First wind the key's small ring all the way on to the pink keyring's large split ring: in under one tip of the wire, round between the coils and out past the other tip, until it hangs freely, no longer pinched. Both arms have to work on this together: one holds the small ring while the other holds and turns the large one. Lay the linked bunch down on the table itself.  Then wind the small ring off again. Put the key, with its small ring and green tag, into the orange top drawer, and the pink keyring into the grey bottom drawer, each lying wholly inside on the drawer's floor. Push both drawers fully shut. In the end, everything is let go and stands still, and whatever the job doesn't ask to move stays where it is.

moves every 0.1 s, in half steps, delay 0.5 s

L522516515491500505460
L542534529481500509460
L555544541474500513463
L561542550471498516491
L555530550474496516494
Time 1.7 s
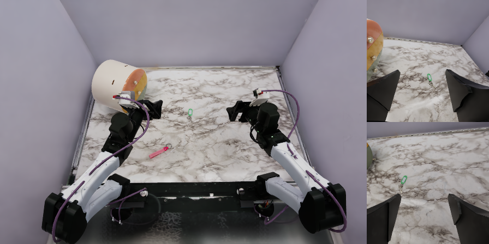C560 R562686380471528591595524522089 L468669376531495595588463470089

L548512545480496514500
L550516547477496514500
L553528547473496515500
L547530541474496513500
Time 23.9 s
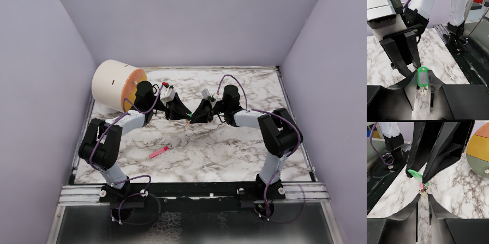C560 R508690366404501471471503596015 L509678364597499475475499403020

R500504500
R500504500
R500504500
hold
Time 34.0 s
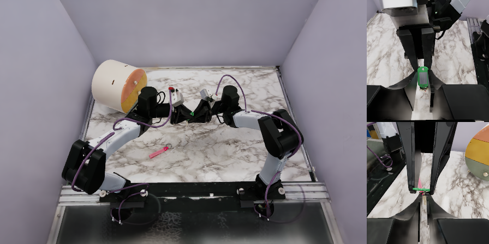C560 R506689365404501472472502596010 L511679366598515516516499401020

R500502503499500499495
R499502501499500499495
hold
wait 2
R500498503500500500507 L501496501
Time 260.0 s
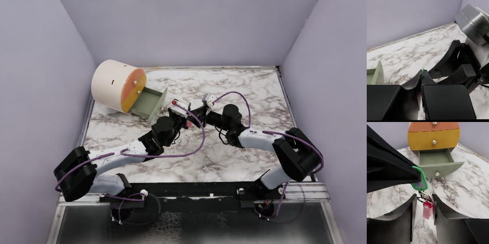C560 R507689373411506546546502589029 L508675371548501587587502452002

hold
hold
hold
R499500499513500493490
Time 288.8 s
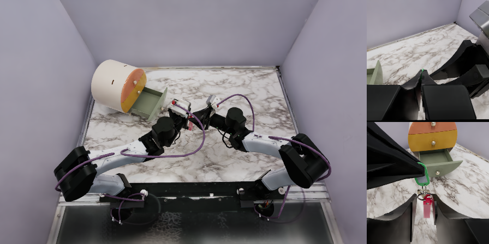C560 R510688370412504548548500588030 L508675371548501587587500452002

R502508487539492480490
R502508487526494487490
R502506490513496493490
R502506490507496496490
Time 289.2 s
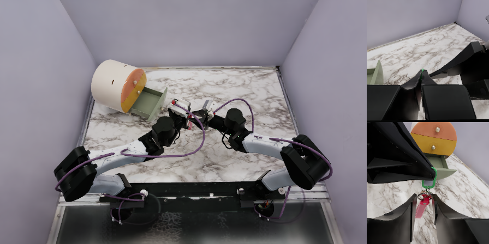C560 R509686369410502544542475587030 L508675371548501588588501452002

R503506489504496499490
R503506489
R502506490
R500502494
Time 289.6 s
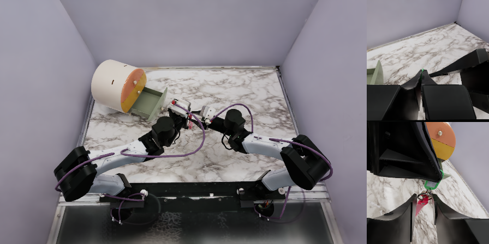C560 R509686368409503542538459583030 L508675371548501588588501452002

hold
hold
hold
hold
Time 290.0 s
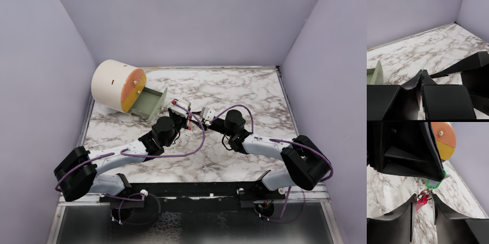C560 R510687367409503541536458583030 L508675371549501587587501451002

hold
hold
hold
hold
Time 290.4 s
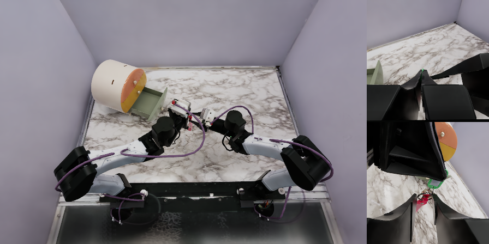C560 R509687367409503541536457583030 L508675371549501587587501451002

hold
R501502504486502505490
R503502506473504512490
R503502509459506517490
R501500510450508523490
R502500514446510524490
R505500520444510525490
R505500523443510527490
R504500524443512527490 L499496501
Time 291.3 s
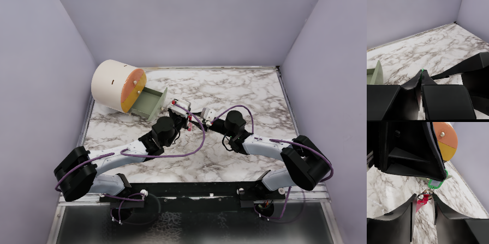C560 R509687366409502540537464586030 L508675371549501587587501451002

R501500524443510527490 L499496501
R501498524444510528490 L499496501
R502498526444512528490 L497496503
R502500526444512531490 L499496501
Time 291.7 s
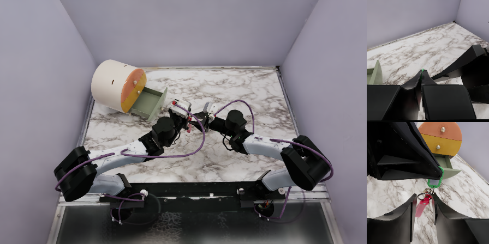C560 R510687367410502543542488590030 L508675370549502587587501451002

R501498524444512531490 L499496501
R502500526444512531490 L499496501
R504500527445514530490 L499496501
R504500527445514530490 L499496501
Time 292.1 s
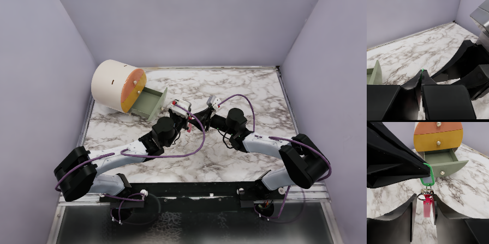C560 R510688368411503545545515588030 L508675370549502587587501451002

R504502527447514531490 L499494501
R505502526447512531490 L500496500
R501504524460512524490 L500496500
R498504524474510516490 L500496500
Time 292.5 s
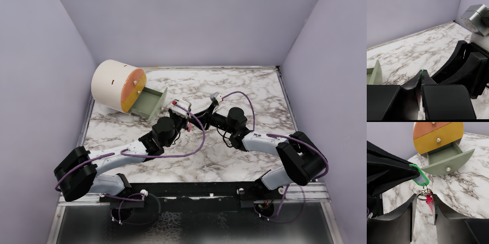C560 R510689369412503547544541580030 L508675371549502587587501451002

R492504521484508509490 L501496501
R490506521491506505490 L503496500
R492504518493506504514 L503496500
R495502518494506503500 L503496500
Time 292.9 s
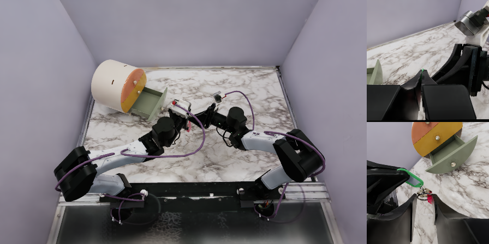C560 R511689370414503550541563566030 L508675371549502587587501451002

R497502517496504501500 L503496500
R495498515496504501492 L503496500
R495498515497504500490 L503496500
R495498515497504500492
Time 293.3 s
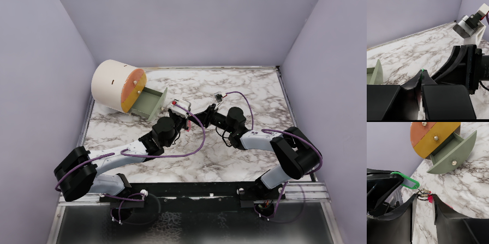C560 R510690371415502552540567562030 L508675371548502587587501452002

R497498514
R498502510
R500504506
R500504503
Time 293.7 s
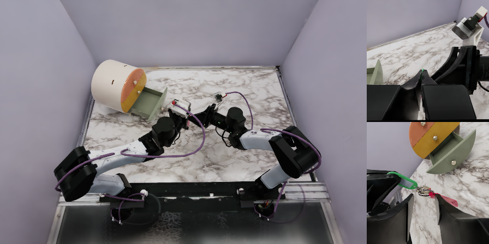C560 R510691371415503552540568562034 L508675371548502587587501452002

hold
hold
R500500500500500500507
R500500500500500500507
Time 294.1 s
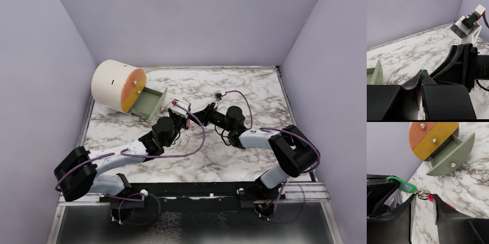C560 R510690373415503553540568561033 L508675371548501588588501452002

R499500499501500501505
hold
hold
R499496499
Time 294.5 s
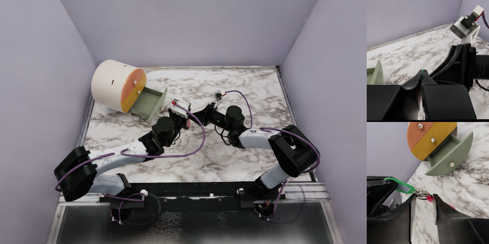C560 R510690373416504554541569560034 L508675371548501588588501452002

R506494494
R510496490
R510498488514500492500
R509498486526498484500
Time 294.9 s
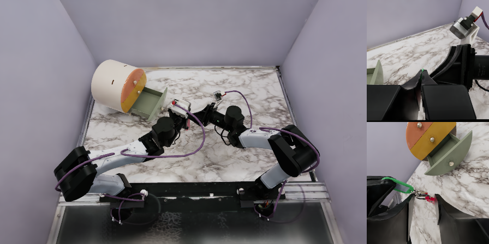C560 R510691373416504554542569559039 L508675371548501588588501452002

R509498483537498476500
R507498485546500470500
R507502485548500466500
R509508486548502463500
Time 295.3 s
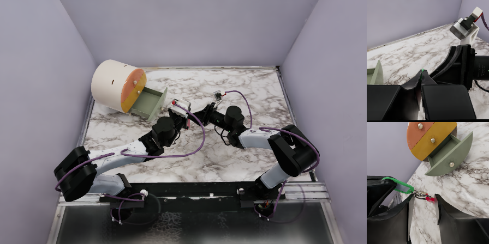C560 R510690373416503554541568560039 L508675371548501588588501452002

R510514488546502462500
R512518489546502462500
R512520489546502462500
R513522488548504460500
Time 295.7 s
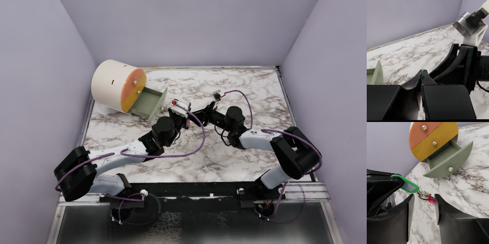C560 R509688372415500553545552572039 L508674371548501588588501452002

R512520486548504460500
R512516486549504462500
R513516490535502470500
R516518496523502478500
